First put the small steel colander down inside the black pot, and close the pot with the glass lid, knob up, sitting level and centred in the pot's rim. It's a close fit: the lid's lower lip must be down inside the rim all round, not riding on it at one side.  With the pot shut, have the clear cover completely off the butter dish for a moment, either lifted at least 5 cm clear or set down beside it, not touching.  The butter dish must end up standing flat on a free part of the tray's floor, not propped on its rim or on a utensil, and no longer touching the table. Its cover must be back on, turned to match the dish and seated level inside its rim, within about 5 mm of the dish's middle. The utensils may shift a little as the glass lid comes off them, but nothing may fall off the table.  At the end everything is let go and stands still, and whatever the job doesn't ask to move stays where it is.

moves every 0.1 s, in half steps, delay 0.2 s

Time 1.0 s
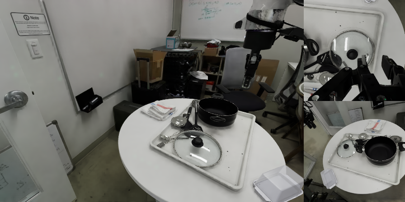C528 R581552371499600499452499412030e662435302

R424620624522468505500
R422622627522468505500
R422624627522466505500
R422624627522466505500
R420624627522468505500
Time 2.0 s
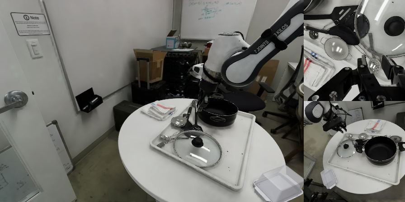C528 R557597409488597523486521403030e633467331

R433638603515480505500
R439630592511488504500
R449600571507492505500
R456572557507494505500
R467538543505496503500
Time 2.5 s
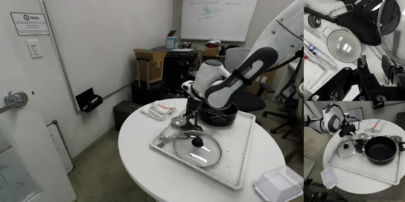C528 R549622423484595528495527404030e626491340

R476514530
R483500522
R489496517
R493496514
R494498512
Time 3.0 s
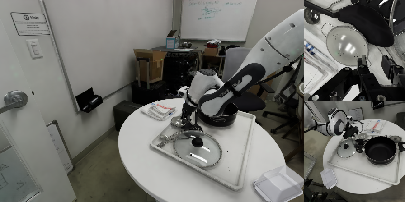C528 R545627427482594530495529405030e624502342

R496500509
R497500507
hold
hold
hold
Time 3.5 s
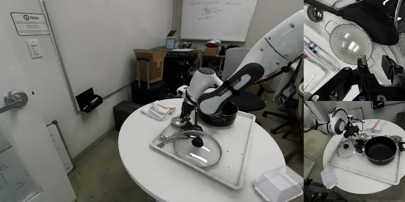C528 R545626429482594529496529404030e625503343

hold
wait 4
R499516504499500496500
R496532509501502494500
R491546516501502494500
R486558520
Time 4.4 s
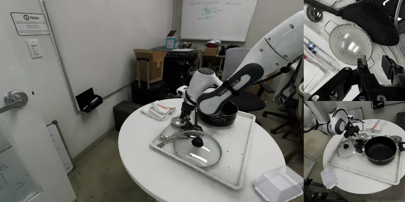C528 R545628428484594528497528404030e625505343

R485560522
R485556522
R486546520
R489538517
R491524514
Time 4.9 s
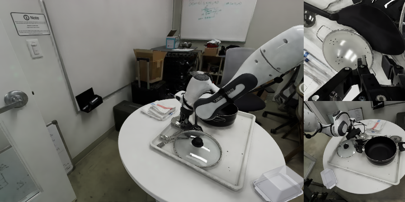C528 R544637430486595528497528404030e624515343

R494514512
R495508507
R497504507
R497502505
R499502504
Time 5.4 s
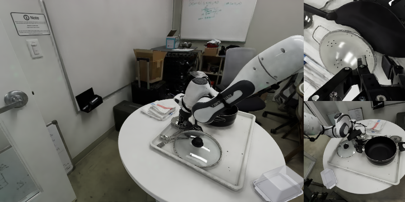C528 R543640431485595529497528404030e625521343

hold
hold
hold
hold
hold
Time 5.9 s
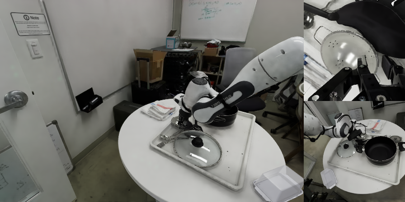C528 R543640432486595529497529404030e625522343

hold
hold
hold
hold
hold
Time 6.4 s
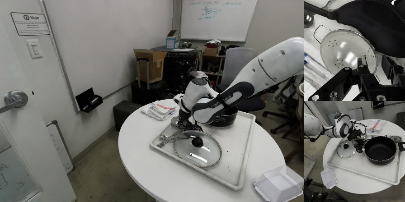C528 R543640432486594530497529404030e625522343

R500498500500500500470
R500498500500500500470
R500498500500500500473
R500498500500500500483
R500498500500500500491
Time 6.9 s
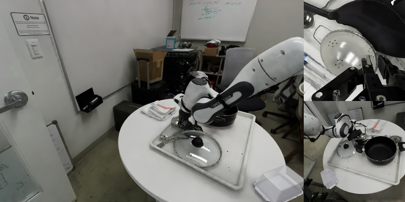C528 R543640432486594529497529404009e625522343

R500498498500500500492
R500498498500500500492
R500498498
R500498498
R500498498
R500498498
R500476498
R500452498
R500414498
R499380496
R505346493
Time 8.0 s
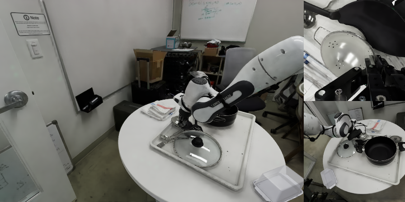C528 R542637433485594530496530405007e625518343

R515322486
R553324490495504495494
R589334496494508493494
R638382510492516494494
R673428522493522495494
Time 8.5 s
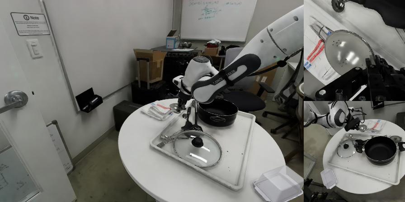C528 R542609438485593533494532405006e626499343

R691468528493526497495
R692490532494526499495
R684496534496526501495
R676494534497526503495
R668490535498524502495
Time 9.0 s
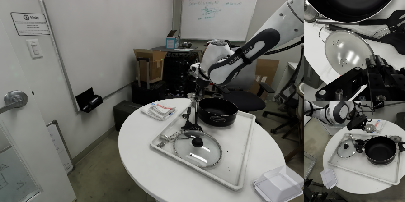C528 R574601449493594532480530407006e636482346

R665488538499524504495
R638516528499520504495
R611544520499516504495
R564556504499508504495
R526560496
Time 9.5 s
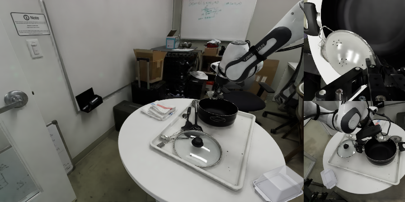C528 R605603459498595532464529411006e645480351

R498542492
R488524492
R485506497
R486498501
R486496501
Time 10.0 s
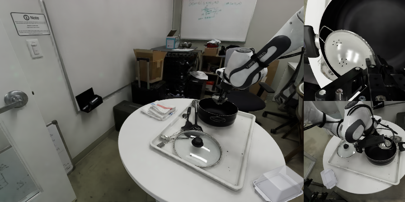C528 R610611459499595531463529412006e647483353

R485498499
R489498498
R493500497
hold
hold
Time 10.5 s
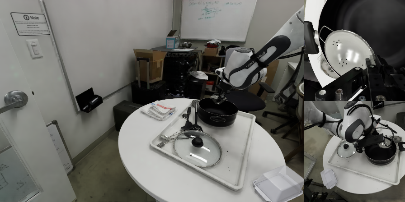C528 R607611459497595532463529412006e647483353

R504502499
R504502499
hold
hold
hold
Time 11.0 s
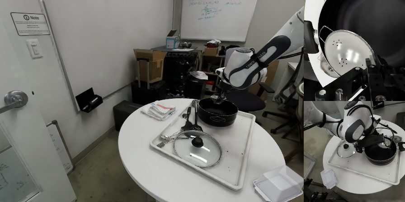C528 R608611459497595532463529412006e647484353

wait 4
R502518498
R503536497
R503568497
R504594499
R503610503
R499614513
R496596519
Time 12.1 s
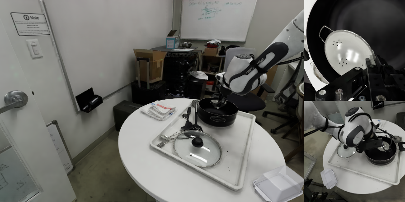C528 R609622456497595531464528411006e646489355

R493578524
R493554524
R491540525
R493522522
R492512520
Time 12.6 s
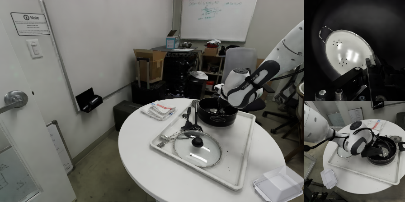C528 R609636456497595531464528411006e645501357

R495506515
R497506513
R498506511502504500525
R498506511502504500525
R498504509502504500523
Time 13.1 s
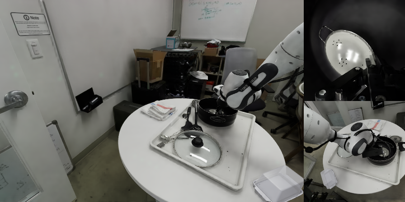C528 R609637457496595532464528411007e645503358

R499504506502504500515
R501502504500504498506
hold
hold
hold
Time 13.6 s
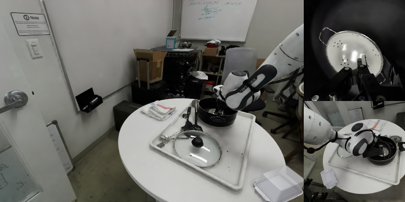C528 R608638459496594533463529412031e645505358

R499498496
R501498496
hold
hold
hold
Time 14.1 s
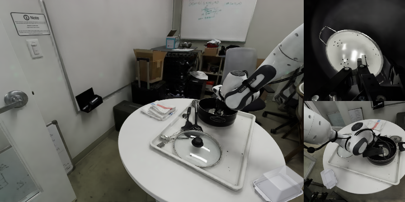C528 R608638458498595532463529412031e645505357

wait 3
R500478492
R500456484
R501424479
R504398472
R505364470
R507342468
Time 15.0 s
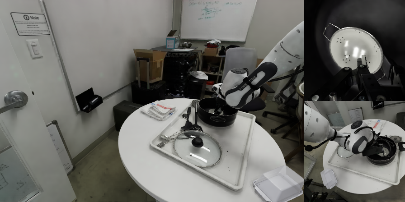C528 R607632459497594533462530412031e645499356

R484354432492504500540
R460374398485508499540
R433422359482514500539
R414462339478518501530
R408490332478520501521
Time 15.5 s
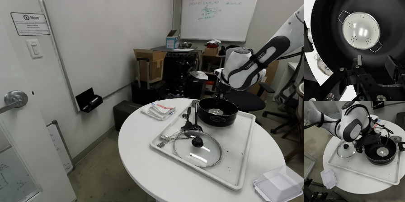C528 R601608452497595530459526413051e643480350

R412502338477520499512
R416502347479522499500
R417500353480522501500
R416496357480522501500
R414496358480522501500
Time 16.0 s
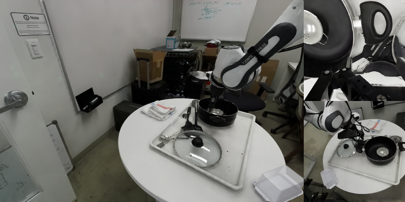C528 R581608423500599516447513416072e634472339

R412504358478522503500
R410512358478522503500
R431544387482518502500
R450570417488512501500
R474578457494508501500
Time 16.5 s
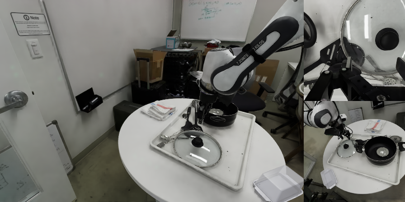C528 R563610397500600503437502423072e628472332

R488578484
R489554505
R486532511
R484514512
R486506511
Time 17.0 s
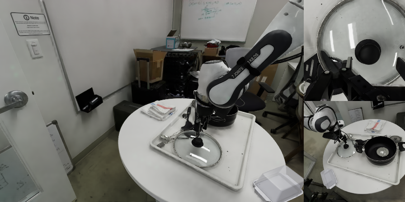C528 R561621390502600499434501425072e624476331

R488506511
R492508508
R495508503
R496506501
R498504498
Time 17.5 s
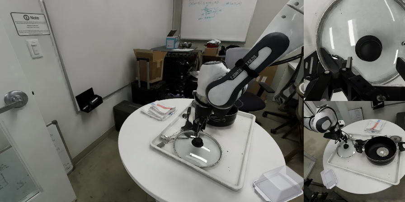C528 R560621391500600500434500425072e624478332

hold
hold
hold
hold
hold
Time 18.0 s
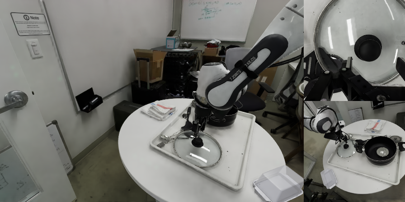C528 R559622391499600500434500425072e623479332

R502514502506498499500
R500530502510498500500
R500546502510498500500
R504558501510500500500
R507556503508500498500
R507550505507500496500
R506538507505500497500
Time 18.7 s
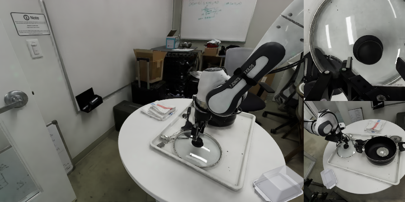C528 R559629391497600503434500425072e622482333

R504530507505500497500
R504518507505500497500
R502510508505498497500
R502504508505498497500
R502500508505498497500
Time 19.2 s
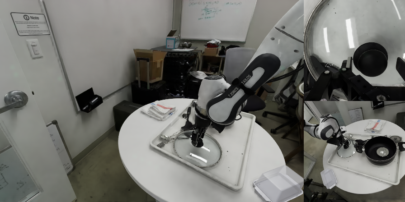C528 R560634391497600503433501425072e621487334

R502500508505498497500
R504500507505498497500
R503500505
hold
hold
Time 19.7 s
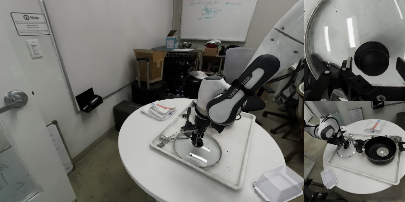C528 R560634391498600505434502425072e620487333

hold
hold
hold
R500500500500502500460
R500500498498502500460
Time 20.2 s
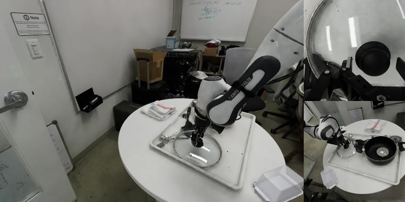C528 R560634392499600506434504425072e620487333

R500500498498500500460
R500500498498500500460
R500500498498500500460
R500500498498500500460
R500500498498500500460
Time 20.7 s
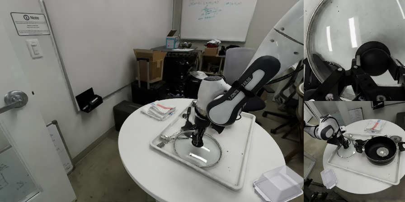C528 R560634392499600506434504425046e620487333

R500500498498500500460
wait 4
R500482498
R500462498
R500428498
R499394496
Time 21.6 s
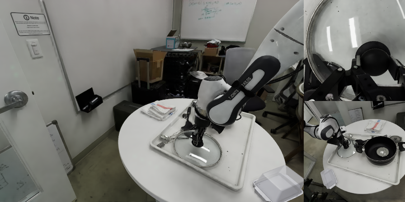C528 R560634392499600506434503425046e620486333

R501352496
R505322493
R521304501
R537298510
R570330546500508498490
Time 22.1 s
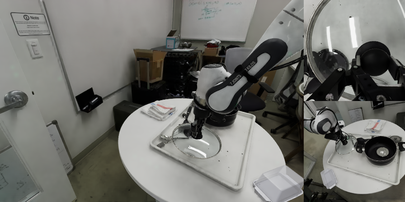C528 R557617393497600505433502426046e624477331

R596364579500516498490
R617414607500522498490
R622452622500524500490
R615474626498524500490
R603480626497524503490
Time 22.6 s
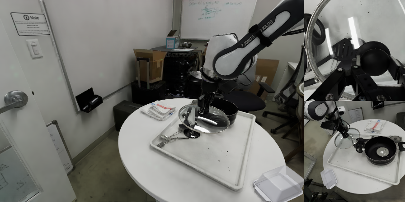C528 R571595409499600506425503434046e634464331

R590480631497522505490
R581482637499522504490
R580484642499522504490
R578486644499524504490
R576488645499524504490
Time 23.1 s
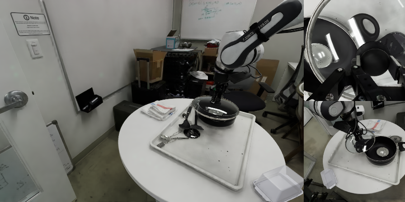C528 R591595431499600504416502446046e641467340

R574490645499522504490
R555510623501518504490
R537528600501514504490
R511540565501506504490
R493542541
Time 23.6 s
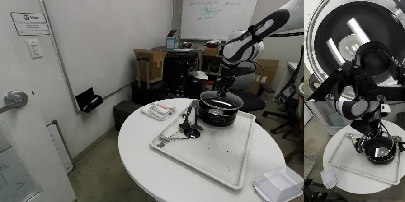C528 R610597456499600504408500462046e647479351

R481522525
R477500518
R479482515
R480474513
R482472510
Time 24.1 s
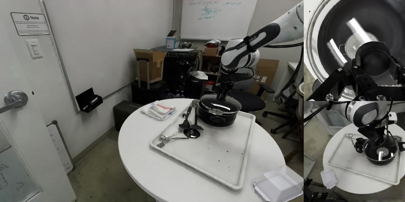C528 R612605460499600503407500463046e647488355

R487478507
R494486501
R500494498
R505498497
R505500497
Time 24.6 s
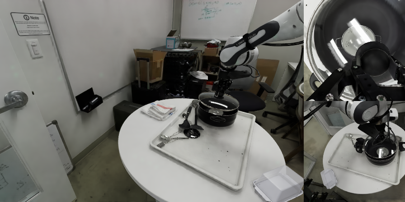C528 R609602461497600504408499462046e647489355

R505500497
R503500497
R503500495
R501500496
R501500496
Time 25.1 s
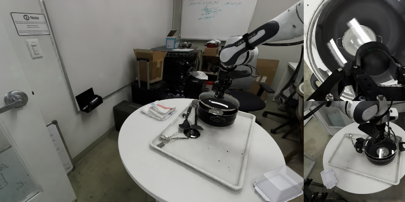C528 R609602461498600504408499462046e647488355

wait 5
R500506500
R500516500
R498516502
R499522504
R495524507502500500490
R496528509
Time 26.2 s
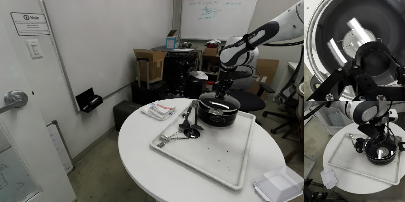C528 R610603460498600503407499462046e647488355

R494532512
R495534513
R495532515504500499490
R494528518
R492522520
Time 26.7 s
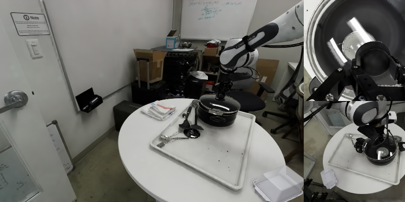C528 R610606459499600502408499462046e647489355

R492516520
R493514522
R493514522
R493514522
R494514520
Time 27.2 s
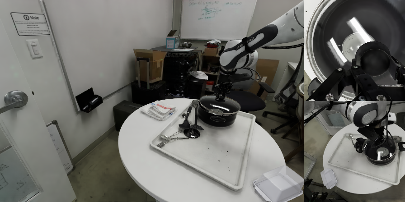C528 R610606459499600502408500462046e646490356

R495512515
R498508511
R499502506
R500498502
R502494500
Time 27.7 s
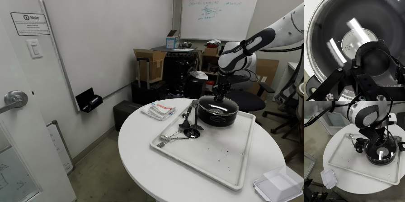C528 R609609461499600504408500461046e646493356

R502496498
R503496497
R503498495
R503498495
R506502490
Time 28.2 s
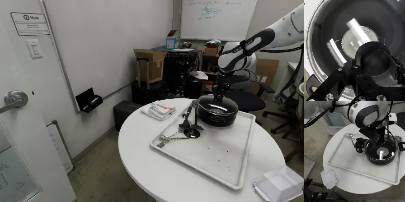C528 R609608462499600504408500462046e646494356

R507504486
R509506484
R507506484
R505506487
R504508489498500498490
R504510489
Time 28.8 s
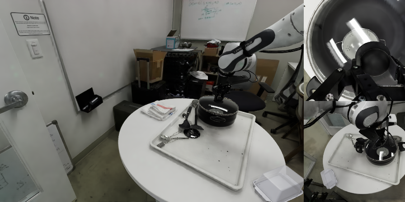C528 R610610461499600504407500462046e646494356

R502512491496500499490
R502516491
R501514494
R501510494
R501508494
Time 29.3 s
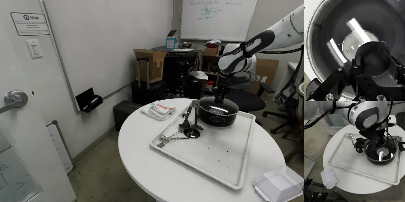C528 R610611461499600503407501462046e646494356

R501508494
R501508494
R501508494
R501506496
R501506496
R501506496
R501504496
R501504496
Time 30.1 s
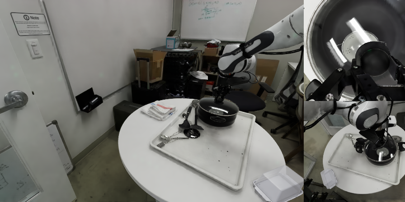C528 R610612460499600503407500462046e646495357

R501504496
R499502496
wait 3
R500500498500500498522
R500500498500500498522
R500500498500500498522
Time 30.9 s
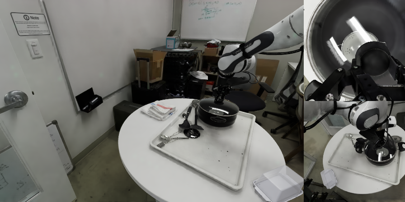C528 R610612460500600502407500462046e646495357

R498500502500500500516
R498500502502500500507
hold
hold
hold
